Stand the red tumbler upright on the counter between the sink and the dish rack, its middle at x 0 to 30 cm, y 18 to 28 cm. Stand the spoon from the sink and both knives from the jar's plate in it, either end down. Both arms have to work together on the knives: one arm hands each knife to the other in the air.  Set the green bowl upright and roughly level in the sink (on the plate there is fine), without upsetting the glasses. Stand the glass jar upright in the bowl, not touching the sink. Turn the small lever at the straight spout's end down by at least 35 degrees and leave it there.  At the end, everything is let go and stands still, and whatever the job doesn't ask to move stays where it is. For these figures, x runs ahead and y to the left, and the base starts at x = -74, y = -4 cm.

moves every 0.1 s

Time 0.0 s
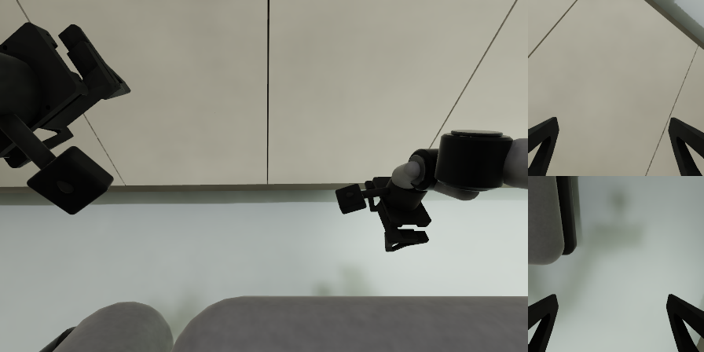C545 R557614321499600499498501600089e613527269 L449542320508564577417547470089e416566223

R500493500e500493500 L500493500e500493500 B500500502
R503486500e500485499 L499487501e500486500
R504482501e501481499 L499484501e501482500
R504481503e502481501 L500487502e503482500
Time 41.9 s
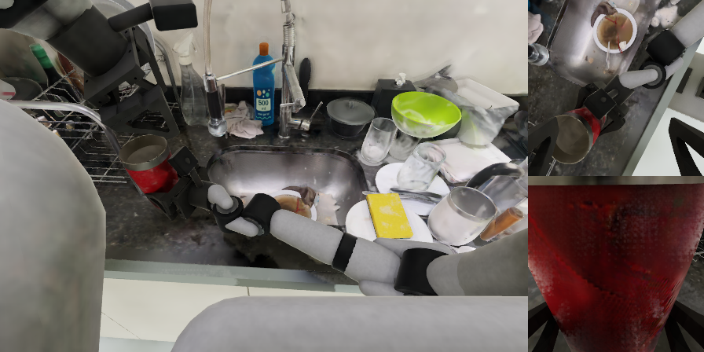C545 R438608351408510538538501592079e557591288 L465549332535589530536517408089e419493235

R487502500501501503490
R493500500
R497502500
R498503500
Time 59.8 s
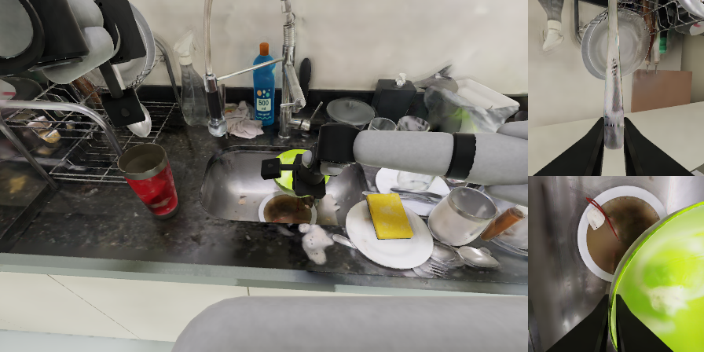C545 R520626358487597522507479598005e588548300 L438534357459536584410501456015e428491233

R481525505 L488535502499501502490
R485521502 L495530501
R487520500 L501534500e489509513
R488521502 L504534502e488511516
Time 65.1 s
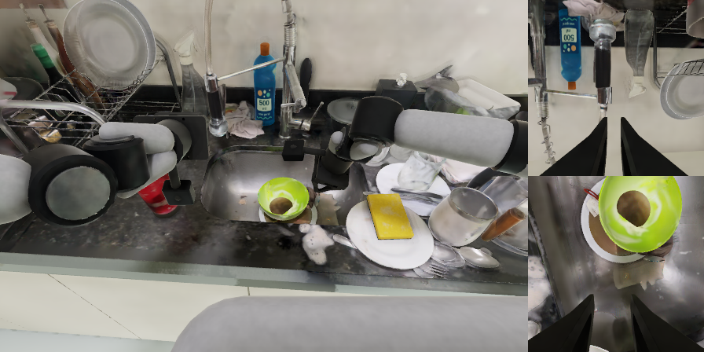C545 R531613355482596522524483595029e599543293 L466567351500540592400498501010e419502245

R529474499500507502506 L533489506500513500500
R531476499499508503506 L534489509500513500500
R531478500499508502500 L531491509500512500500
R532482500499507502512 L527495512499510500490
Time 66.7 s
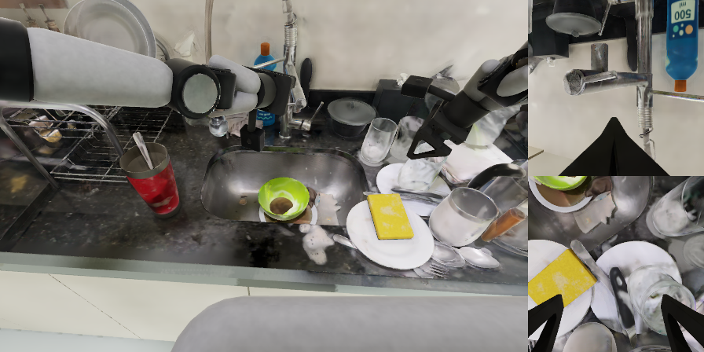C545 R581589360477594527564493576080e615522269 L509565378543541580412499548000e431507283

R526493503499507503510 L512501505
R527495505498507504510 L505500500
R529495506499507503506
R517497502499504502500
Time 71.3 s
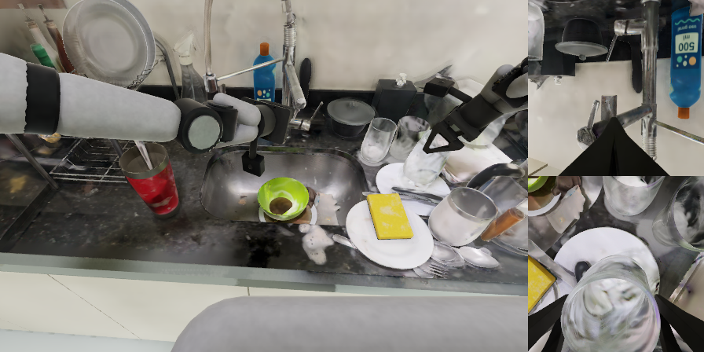C545 R596596370475593527575501567067e614528275 L509579374544543579412501548000e430513287

R500484502 L497491498
R500485503 L498491498
R501485503 L498491498
R501485503 L498491498
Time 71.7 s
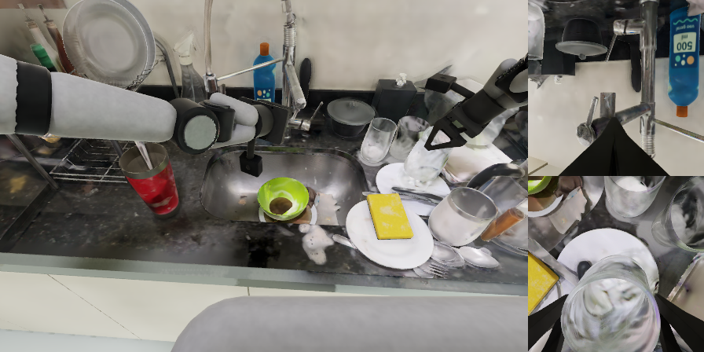C545 R595594370475593527575501567067e614527274 L507578373544543579412501548000e429512285

R501485503 L498491498
R501486503 L498492498
R501488503 L499492499
R501490502 L500493500
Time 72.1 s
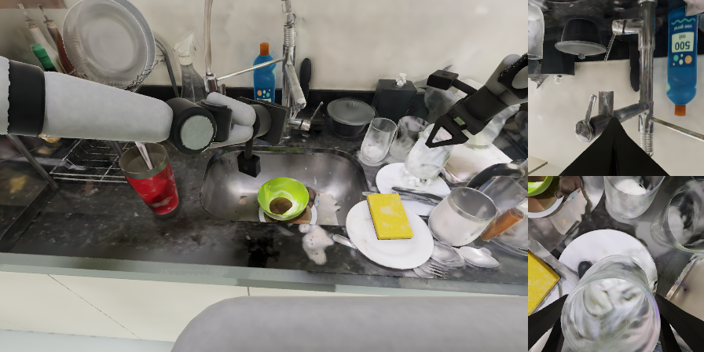C545 R595592370475593527575501567067e614526274 L507578373544543579412501548000e429511284

R501490502 L501493500
R501490502 L501493500
R501493502 L501494500
R500496501 L500497500
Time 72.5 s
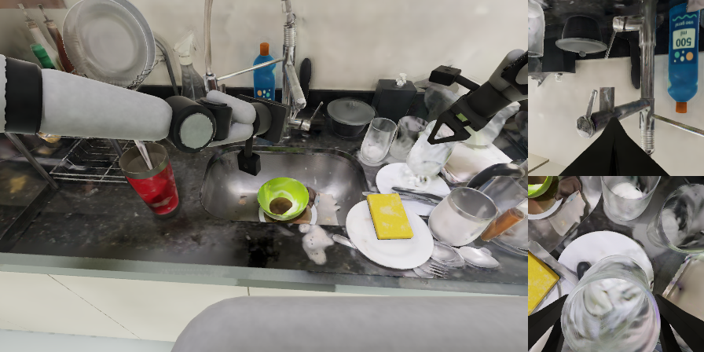C545 R596590370475593528575500566067e614526274 L507577373544542579413500549000e429510283

hold
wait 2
R488497500500495500490 L495488491499499501514
R477496500500490500490 L491478481498499501510
R470497500500487500490 L487471478498498502508
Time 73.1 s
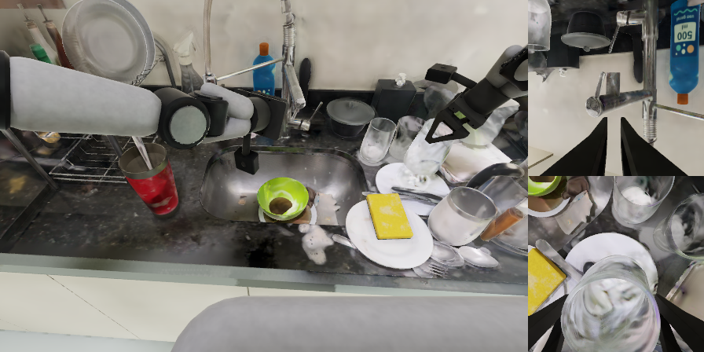C545 R592589370473593526570501571067e614525274 L506571368544543579413500549010e427507278

R480500501500491500490 L488484488498498502500
R477501500500491500490 L489485487497498501510
R475499500500489500490 L487482480496498501510
R467498500500486501490 L486473476497498502507
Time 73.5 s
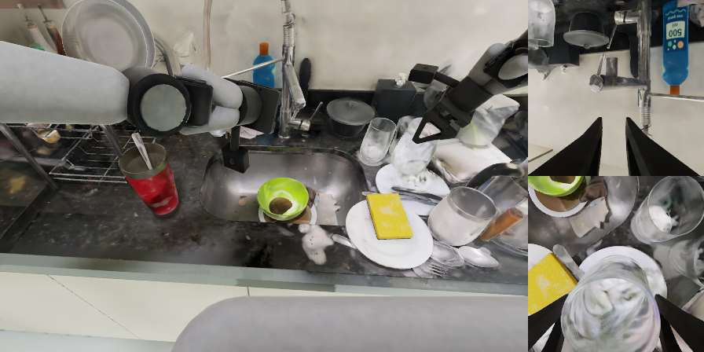C545 R583588370470593521560501580067e613525276 L502563361542546578412500547019e425501268

R478499501501491500490 L490483487498498502500
R479499500500492500490 L490484487498498501511
R476500500500489500490 L488482480496498501511
R468498500500486500490 L486473476497498502507
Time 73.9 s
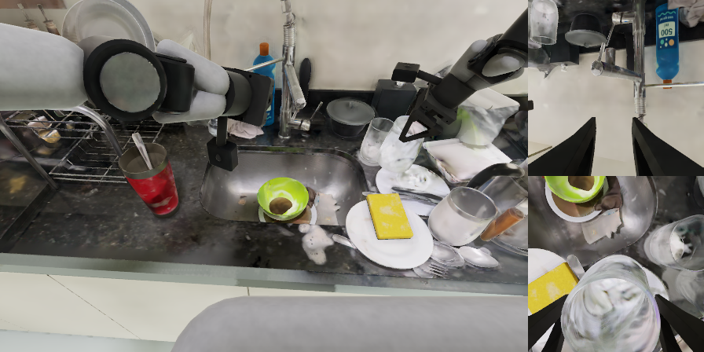C545 R575587370467593517548501588067e612526278 L497556353539550577411500546029e423497257

R478499500500491500490 L490482487498498501500
R477500499500491500490 L491482487498498501511
R473503498500489500490 L489479480496498501511
R465502498500486501490 L488470477498498501506
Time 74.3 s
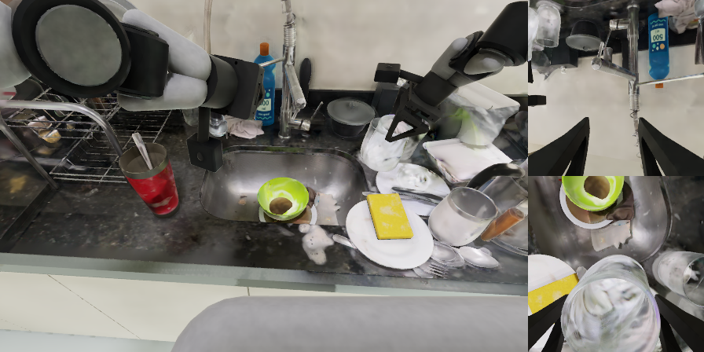C545 R566587370465593513536500593067e610526281 L493549346537554576410500543039e423495245

R475502498500490501490 L492478488
R479505497500492500490 L492481486498499501511
R477509495500490499490 L490479480496499502511
R473511493499488500490 L488469477498498502507
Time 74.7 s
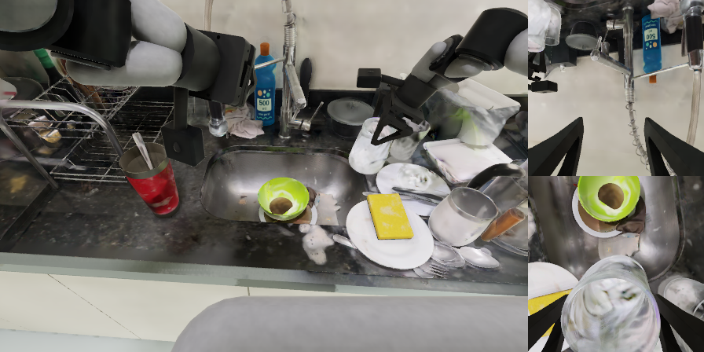C545 R557589368464593509524500597067e608528284 L489541339534557575409499542049e423495235

R478507494499492501490 L492480486e505499477
R480513492500492500490 L497492495
R476520489500490500490
R476522488499491500490
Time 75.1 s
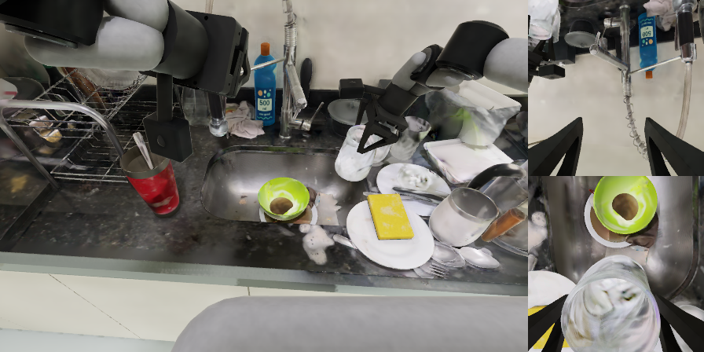C545 R549592366463593504512500599067e607530286 L488537336533557575409499541049e424495230

R476523488500492501490
R477528487500492500490
R475530485500491500490
R471530489500492501490
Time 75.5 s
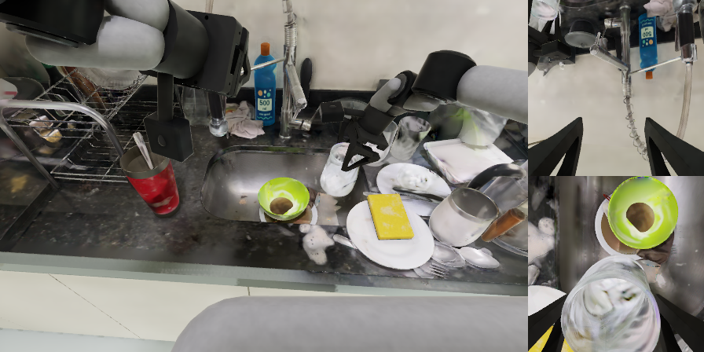C545 R541602361463593501502500600067e605535288 L488537336533557575409499541049e424495230

R471530494500493501490
R473527497499494501490
R475525504499496501490 Le505496497
R473524510500497501490 Le506495497
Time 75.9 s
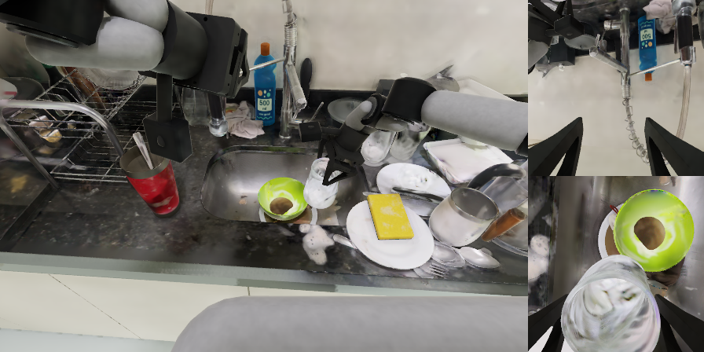C545 R532612362463593497495501600067e600542293 L487538336533559574409499541049e424495230

R472522510500496501490 L502496500
R471521512500497501490 L503494501
R472521516
R471521518
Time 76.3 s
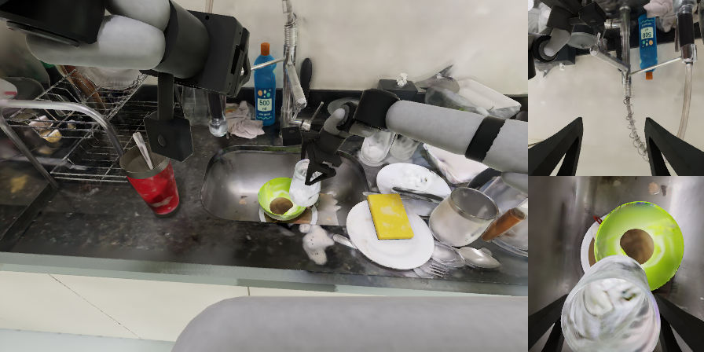C545 R523620369463593498494500600067e591548299 L488537336533557575409499541049e425494230

R478512509
R480514508
R479521513
R479527515
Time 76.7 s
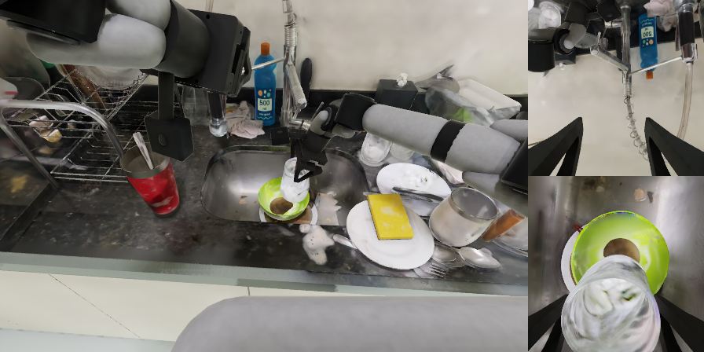C545 R518626376464593499494499600067e582553304 L488537336533557575409499541049e425494229

R478530505
R483529500
R489525501
R492521501
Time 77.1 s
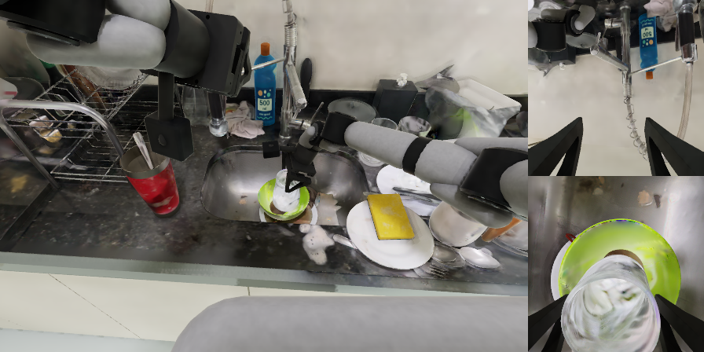C545 R513637377463593496493501600067e574559305 L488537336533557575409499541049e425494229

R493512501
R493509500 Le504496497
R493509500 Le505496497
R494511499 L501496500
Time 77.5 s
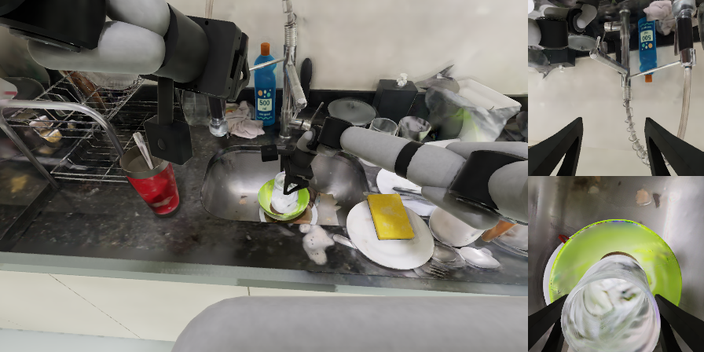C545 R512640378463593497493500600067e572560306 L488538336533558574409499541049e426493229

R496510499 L501497500
R496509499
R495507499
R495507499
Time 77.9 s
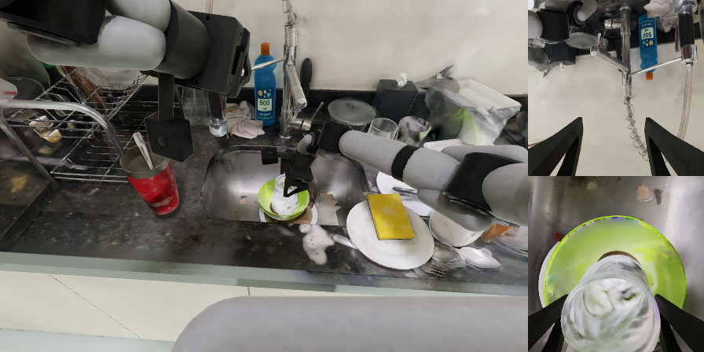C545 R512643378463593497493501600067e570562306 L488537336533557575409499541049e426493229

R495507498
R495507498
R496505499
R496503499
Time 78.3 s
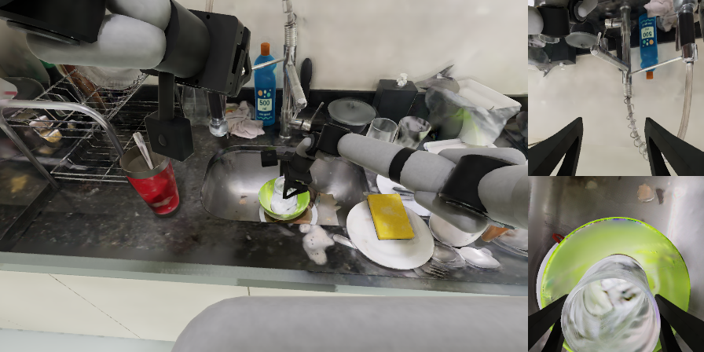C545 R512645378463593497493501600067e570562306 L488537336533557575409499541049e427493229

R496502499
R496502498
R496502498
R497503498
R497502498
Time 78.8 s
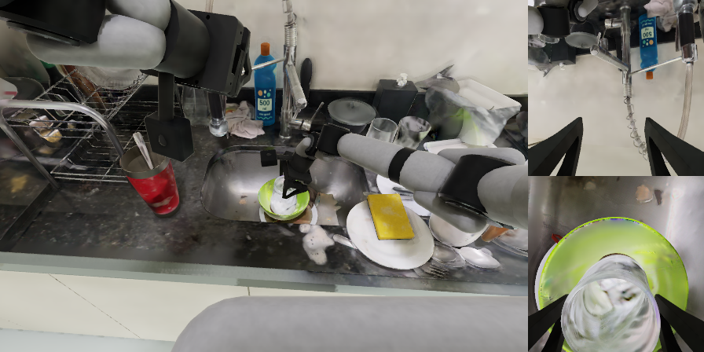C545 R512645378463593497493500600067e569562306 L488537336533557575409499541049e427493229

R498501499
hold
hold
hold
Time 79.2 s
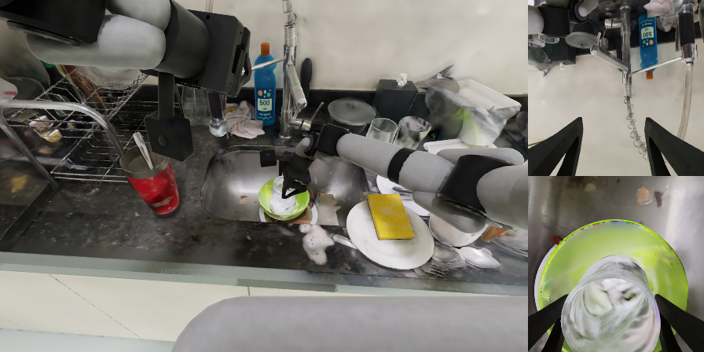C545 R511645378462593497493500600067e569562306 L488537336533557575409499541049e427493229

R500499500500500500524
R500499500500500500524
R500499500500500500522
R500500500499500500505
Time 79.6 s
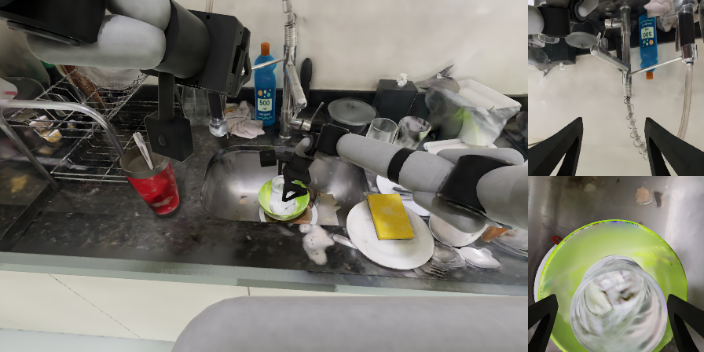C545 R511645378462593497493500600089e569562306 L488537336533557575409499541049e427493229

hold
hold
hold
R506478497
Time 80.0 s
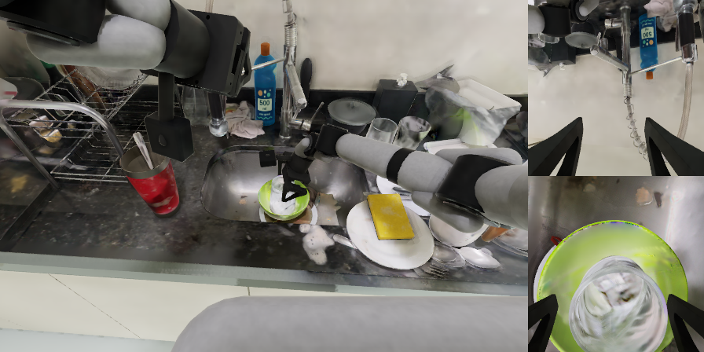C545 R510644377462592497492500600089e570561306 L488537336533557575409499541049e427493229

R511458495
R525456489499502497500
R539465487498505494500
R541480480496506493500
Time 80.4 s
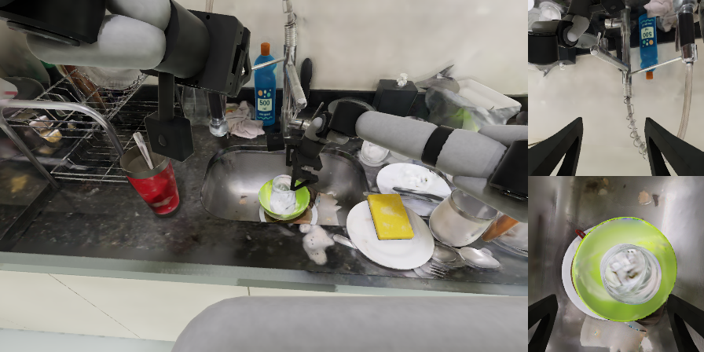C545 R518628373464593498495501600089e582553303 L488537336533557575409499541049e427493229

R537486478496506494500
R531488480496505495500
R532488483496505494500
R534483487497506494500
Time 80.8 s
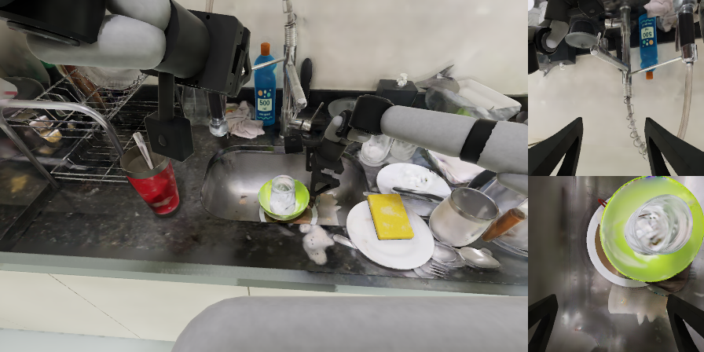C545 R529623365470595495503507600089e591547299 L488537336533557575409499541049e427493229

R531484487497505495500
R534487489496506494493
R536488490495507493493
R533487492496506494500
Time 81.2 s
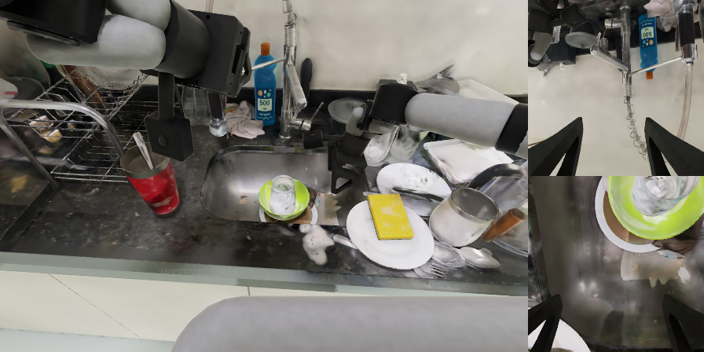C545 R542618362477597492511510599082e596540296 L488537336533557575409499541049e427493229

R533486495496506494489
R535487496495507493489
R534488497495507494495
R536487499495507493490
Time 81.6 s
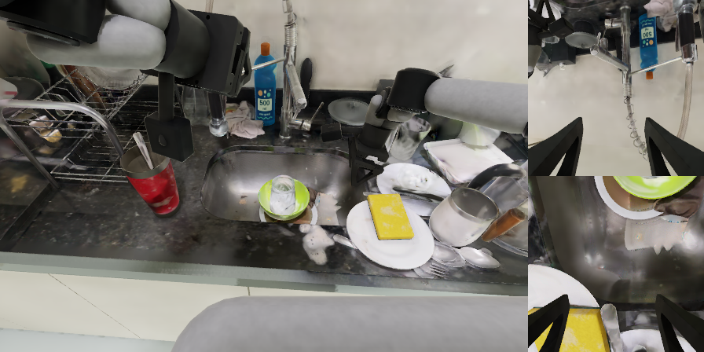C545 R552613361483598489518514597070e599534294 L488537336533557575409499541049e427493229

R538488499495508493490
R536488500495508493494e503490497
R537489501495508493490
R538490500495508493490
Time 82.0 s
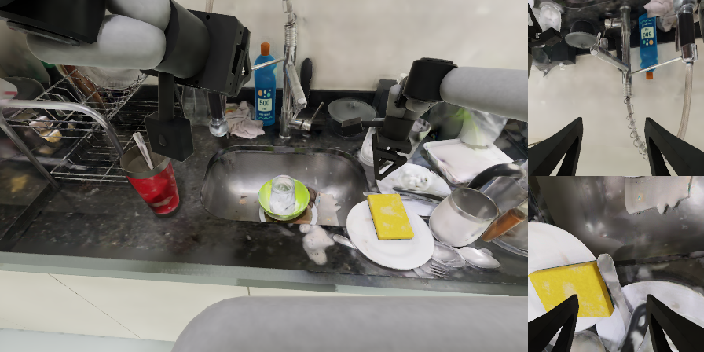C545 R566610360491598482529519594055e599531293 L488537336533557575409499541049e427493229

R540488501496508493495
R528491500498505495500
R528497498497505496496
R531502497496505496500
